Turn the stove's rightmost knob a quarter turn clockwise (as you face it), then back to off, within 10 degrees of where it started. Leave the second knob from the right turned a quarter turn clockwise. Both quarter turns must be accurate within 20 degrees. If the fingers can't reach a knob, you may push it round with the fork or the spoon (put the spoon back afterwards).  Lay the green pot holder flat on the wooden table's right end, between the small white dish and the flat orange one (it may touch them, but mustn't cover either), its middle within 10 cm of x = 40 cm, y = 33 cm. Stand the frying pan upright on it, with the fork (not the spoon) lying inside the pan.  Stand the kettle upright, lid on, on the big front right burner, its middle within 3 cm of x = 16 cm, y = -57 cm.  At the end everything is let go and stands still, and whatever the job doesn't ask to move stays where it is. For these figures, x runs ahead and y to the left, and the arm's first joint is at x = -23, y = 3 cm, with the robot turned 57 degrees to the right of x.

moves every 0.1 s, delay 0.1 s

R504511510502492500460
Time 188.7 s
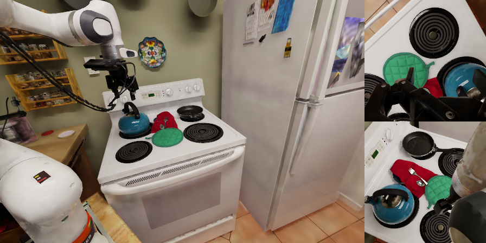C525 R431544413497600506408494539087e395479295

R507522520503485500460
R507522519503486500460
R509528523504483500460
R511531527505479500460
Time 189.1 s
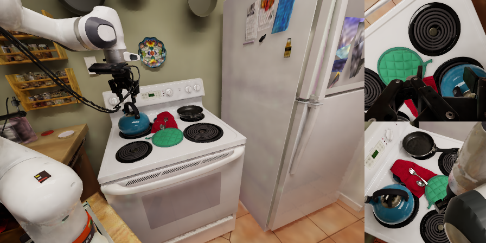C525 R432548417496600508404494529059e396478298

R510525523504482500460
R510527525504481500460
R511529528505479500466
R509524523505482500476
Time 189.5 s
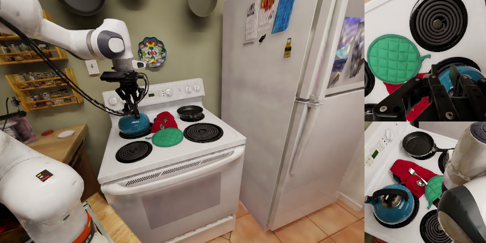C525 R435556423494599510401493511019e400477303

R510527525505480500486
R510530527505478500500
R507524523505482500500
R508527526505481501500
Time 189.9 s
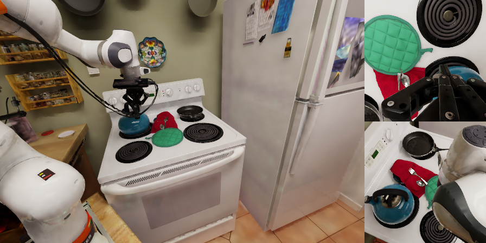C525 R438564430493599513401494491000e405476310

R508529529506479501500
R507523525505482501500
R509526528505481501500
R510527532506479501500
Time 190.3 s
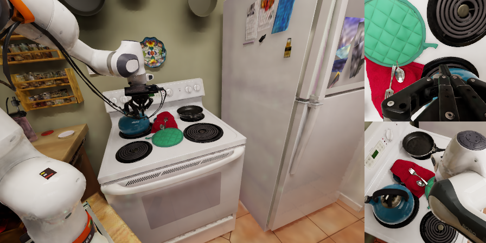C525 R440573436491598515404495472000e409476317

R508521529505482501500
R509523530505482501500
R508522529505482501500
R508521529505483501500
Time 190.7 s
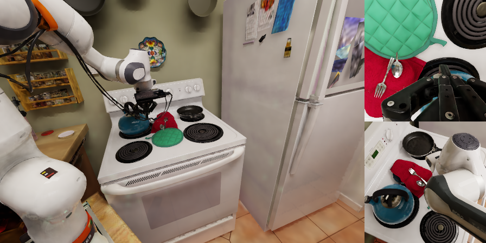C525 R442580443488598516411496455000e412477325

R507515523504488501500
R506513521504489500500
R505510519504490500500
R504509518504491500500
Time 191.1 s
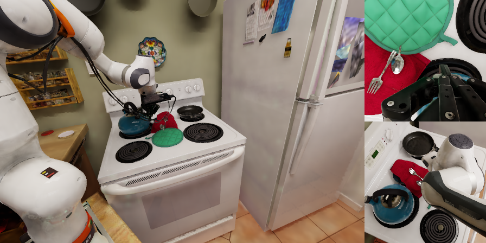C525 R444586448485598517417497444000e415478332

R504508517504492501500
R504507516503493501500
R505506515503493501500
R505506514503494501500
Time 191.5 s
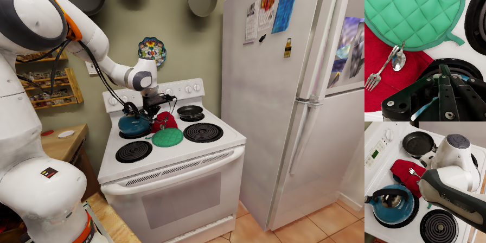C525 R445589451484597517422498438000e417479335

R504506514503494501500
R504505512503495500500
R503503510503497500500
R503501508503498500500
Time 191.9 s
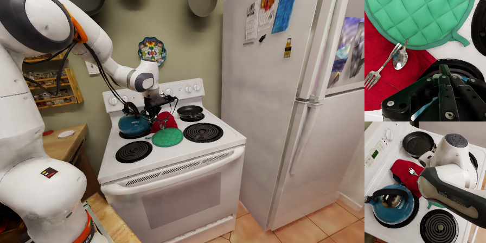C525 R445591453483597517425499434000e418480338

R502499507
R501499506
R501499506
R501499505
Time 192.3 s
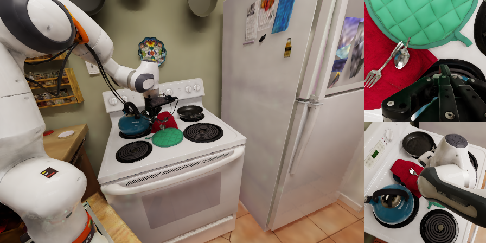C525 R446591453483597518426500433000e418481338

R501500503
R501500502
hold
hold
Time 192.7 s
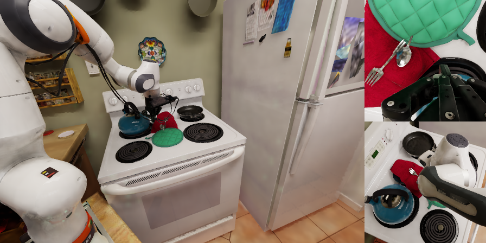C525 R446591454483597519426500432000e418481339

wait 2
R498514503
R496528505
R495531505
R495536504
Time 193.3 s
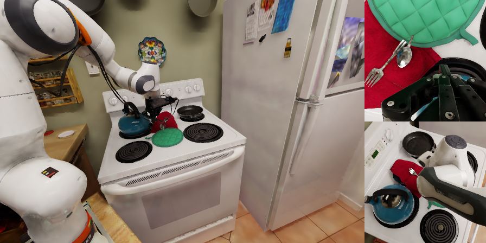C525 R446594456483596520426500433000e419482341

R495533503
R495529502
R495522500
R496518499
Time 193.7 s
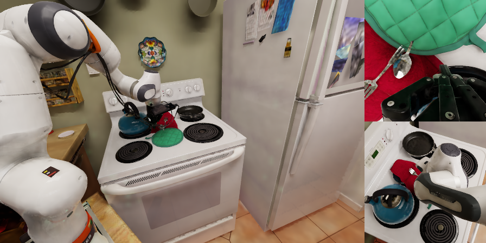C525 R445603458483597519426500433000e420484346

R496514498
R496512497
R496509497
R496509496
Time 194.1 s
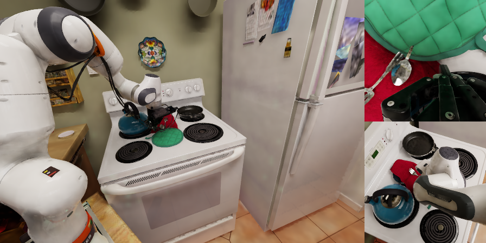C525 R445608458483597519426500433000e421486349

R496509496
R495510496
R495510496
R495507496
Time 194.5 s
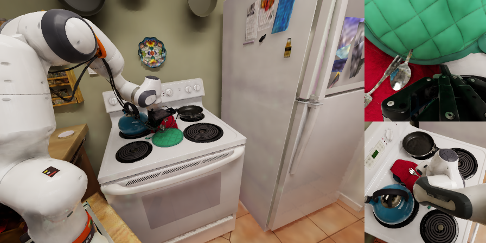C525 R445610458483597519426500433000e422486350

R496504496
R496502496
R496501496
R497500496
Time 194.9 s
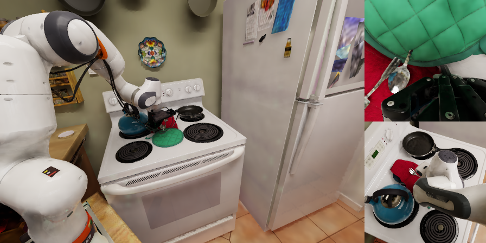C525 R445612458483597519426500433000e422487351

R498499496
R500498497
R501497497
R501497498
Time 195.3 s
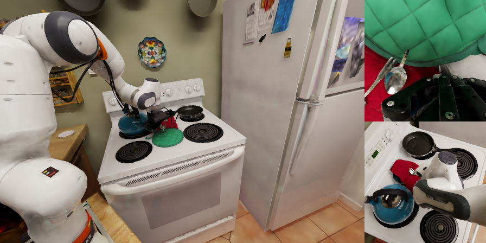C525 R444613458482597519426500432000e422487351

R500497498
R499498498
R499499499
hold
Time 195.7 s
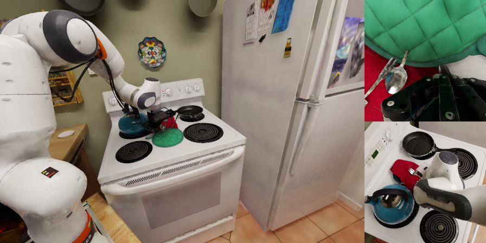C525 R444612457483597519426500433000e422486350

hold
R503500496497500499500
R506500492495500497500
R509500488493500495500
R511500485492501494500
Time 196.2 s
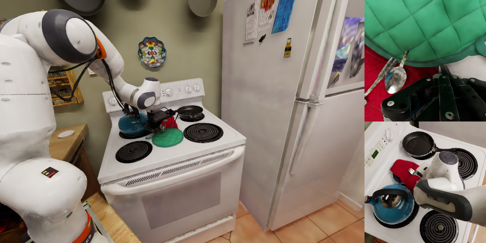C525 R444612457484597519427501432000e422486350

R513499481490501493500
R514498478488501492500
R516498475489502493500
R517498475492502494500
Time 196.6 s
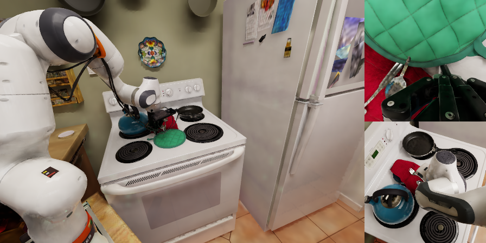C525 R448612453489599512427500431000e422486349

R518498474494502496500
R519498472495502497500
R519498471496501498500
R519498471497501498500
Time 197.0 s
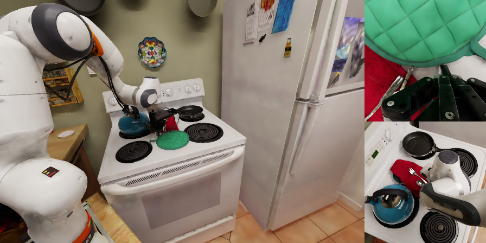C525 R452612447492599509426500432000e421484347

R520498470497500499500
R520498471
R521498472
R520498473
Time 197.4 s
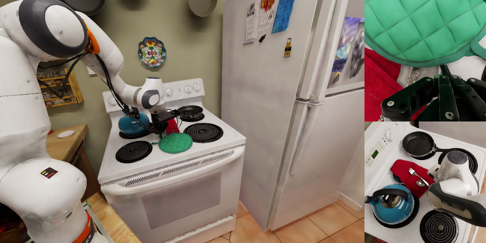C525 R456612440493599507426500433000e421483343

R519497473
R519497474
R519497474
R518497476
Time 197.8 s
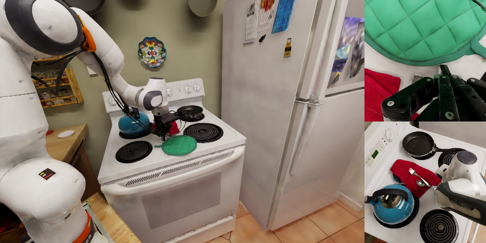C525 R462612432493600506426499433000e422482340

R514498482
R512498484
R510498487
R510498488
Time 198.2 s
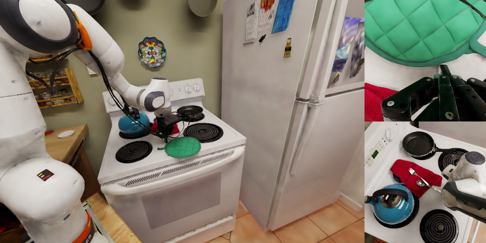C525 R466612427493600506426499433000e422481337

R509498491
R509498492
R509498492
R510498492
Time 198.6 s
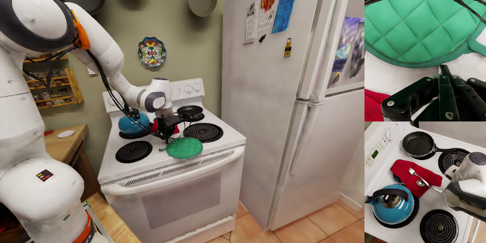C525 R467612424493600506426499432000e421480336

R511498491
R510497493
R508497495
R505497498
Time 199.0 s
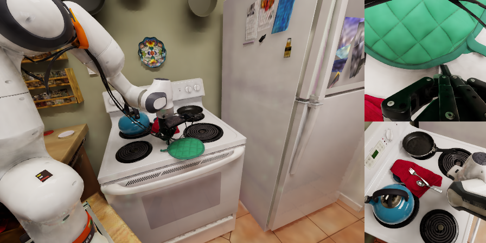C525 R469612422493600506426498432000e421480335

R504498499
R504498500
R504498500
R504498500
R503499501
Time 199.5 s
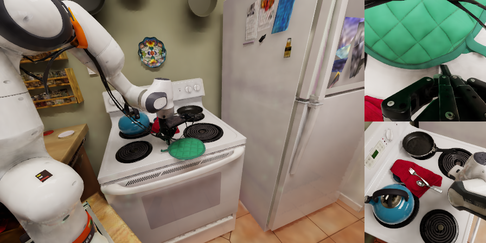C525 R470612421493600506426499433000e421480334

hold
hold
R499500502
R499500502
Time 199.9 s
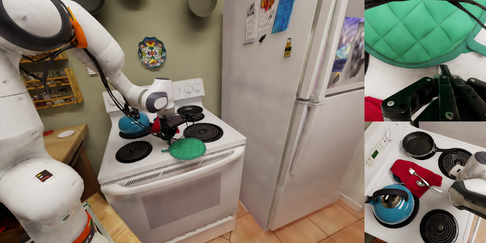C525 R470611421493600506426499433000e421480334

hold
hold
hold
hold
R500489502501507504540
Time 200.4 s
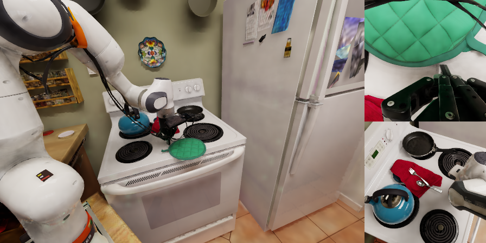C525 R470611421493600506426499432000e421480334

R499477503502513509540
R497467503502519513540
R496460500502522516531
R497461497502523517522
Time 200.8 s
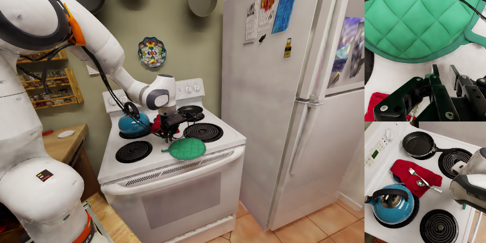C525 R470606423487599510419496441026e421479332

R499465493502524518512
R503472487501524519500
R507478484501524519500
R512485479501523519500
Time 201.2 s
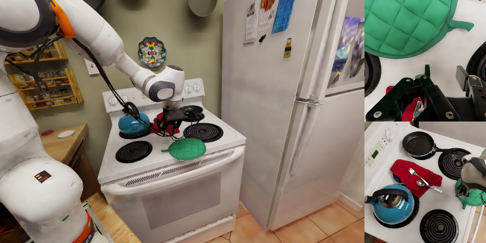C525 R471597422477596517410486458044e420478328

R515489476501523519500
R517493473501523519500
R519494472502523519500
R519495472502523519500
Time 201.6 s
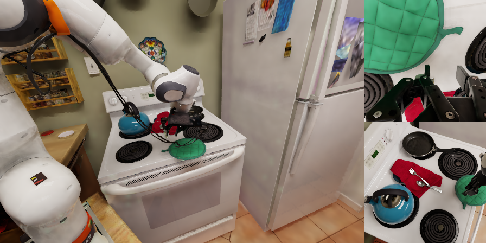C525 R478594415465589528407469481044e422478325

R519497472502523519500
R519499472501523519500
R519500472501523519500
R519500473501523519500
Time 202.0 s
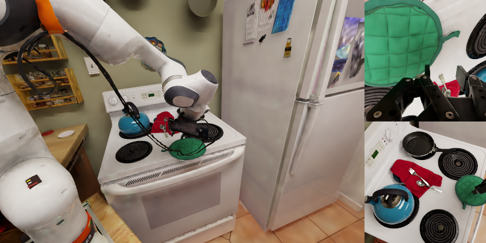C525 R484592407459583539410457498044e424478323

R519500473502523520500
R520500474502523520500
R520500473502523520500
R521500474502523520500
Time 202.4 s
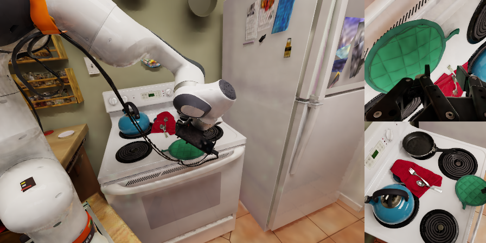C525 R492592397457573552422441518044e427479322

R521500474502523520500
R520502476503523520500
R519505478503523520500
R515512482503523520500
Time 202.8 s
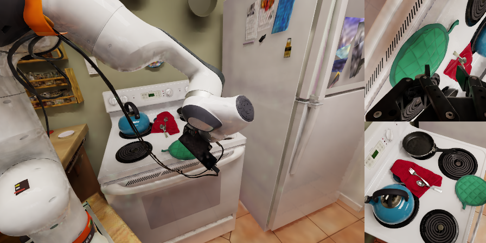C525 R499592389459564565438428533044e431479322

R512518485503522520500
R506524490503521519500
R503526494503519518500
R500525496502516516500
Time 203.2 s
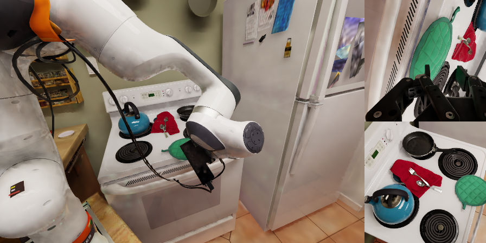C525 R504596384466556575458419541044e435481323

R499521498502513514500
R500516499502511512500
R500512499502509510500
R500510499502508509500
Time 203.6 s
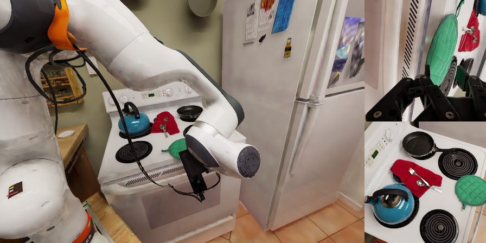C525 R504602384470552580471415544044e439483326

R499509498502508509500
R499509498502507509500
R499509498502507508500
R499506499502505507500
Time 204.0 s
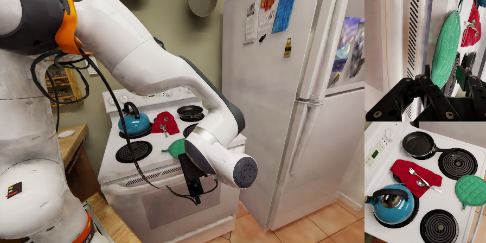C525 R504606383473550582479413546044e441484327

R499503500502504506500
R499500500501502505500
R499499500501502504500
R499499500501501504500
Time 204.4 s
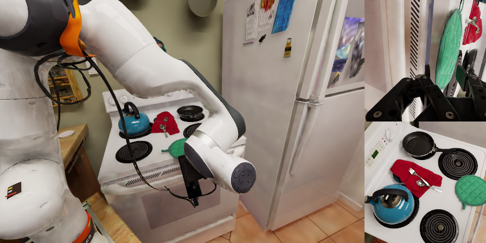C525 R504607383474549583482413546044e442484327

R499499500501501504500
R499499500501501504500
hold
hold
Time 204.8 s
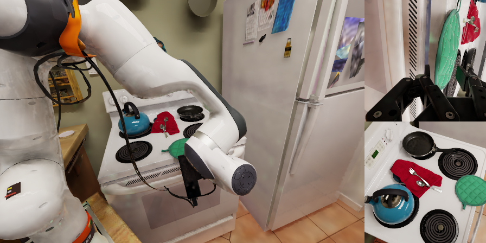C525 R504607383474548584485412545044e442484327

R500501502
R500500502
R501500502
R502500501
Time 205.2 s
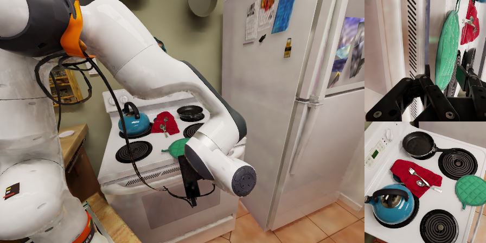C525 R504607383473547584487412545044e443485327

R502500500
hold
hold
hold
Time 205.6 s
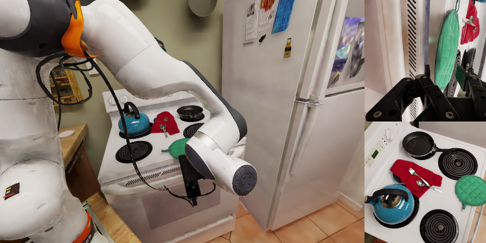C525 R504607383473547584486412545044e443485327

hold
R497503509
R495505517
R494506519
R493508519
R494509516
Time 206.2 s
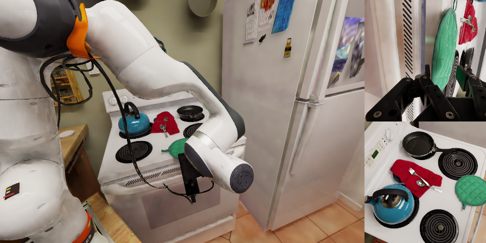C525 R503607386473546585487411544044e443485328

R496509514
R497509510498501498500
R497508509498501498500
R497508508498500497500
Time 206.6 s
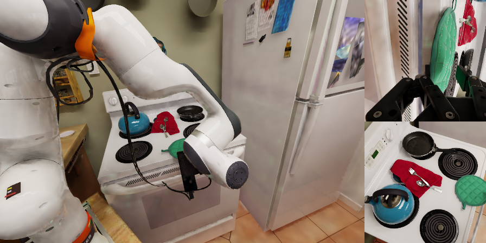C525 R502608391472545585488411543044e443485330

R497508508498500497500
R496508509497500497500
R497508508497500497500
R497507505497500497500
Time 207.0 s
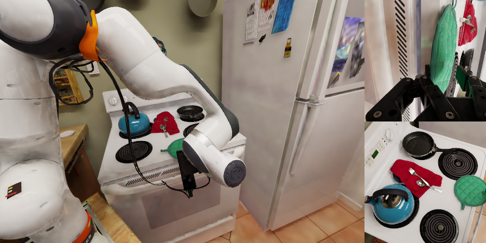C525 R501609394472545585488411543044e443486331

R498506502498500497500
R499506500498500498500
R499506500498500498500
R499506500498500498500
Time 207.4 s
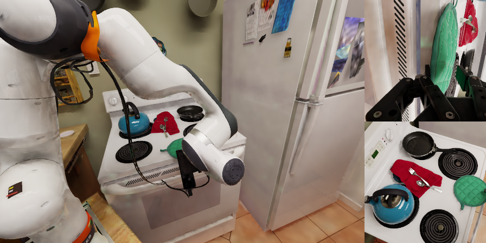C525 R501609395472545585488411543044e443486331

R499505500498500498500
R499503500
R499502499
R499500498
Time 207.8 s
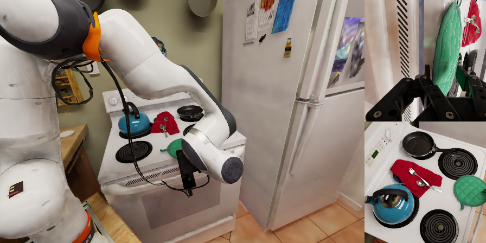C525 R501611395473547584487412545044e443486332

R499499498
R499499498
R499498498
R500498499
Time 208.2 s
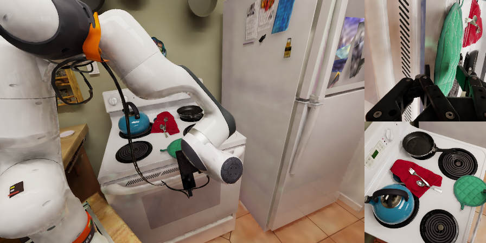C525 R500611395473547584486412545044e443486332

R500498500
R499498501
R499498501
R499498501501500500460
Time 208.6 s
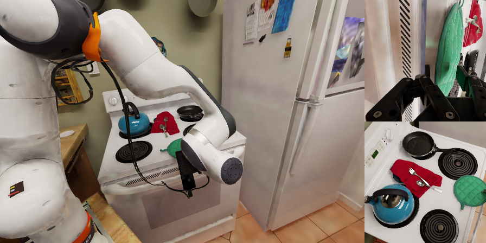C525 R501611394473547584486412545044e443486332

R500498500501500500460
R500498500500500500460
R499498500500500500469
R499498500500500500479
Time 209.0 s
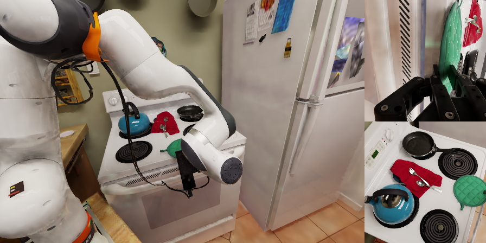C525 R501611395473547584486412545018e443486332

R499500499500500500483
R499503499499500500485
R499505499499500501485
R499505499499500501486
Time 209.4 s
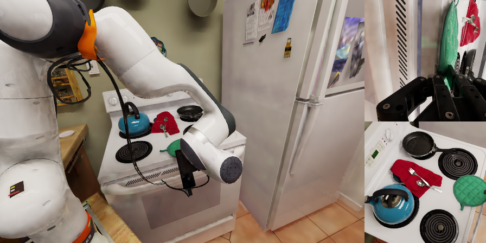C525 R501609395474546585486411544014e442485331

R499505499
R499505499
R499505499
R499505499
R500504499
R500504499
R500504499
R500504499
R500503500
R500503500
R501502500
R501502500
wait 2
R500493500500497500490
R499485500501495500490
R498474499501492500490
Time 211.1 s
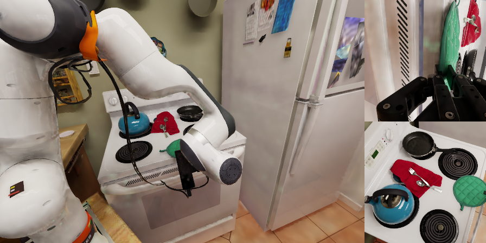C525 R500610394473547584487412545013e442485331

R497464499502490501490
R493445499503487502490
R489428499505484502490
R472422504506480503489
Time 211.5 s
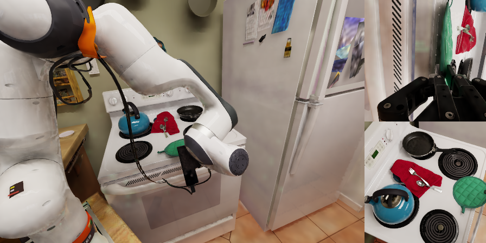C525 R499604395464546581483411543010e442485330

R457423508507477503491
R449439512506479503494
R446451516506482504495
R447460518505485504495
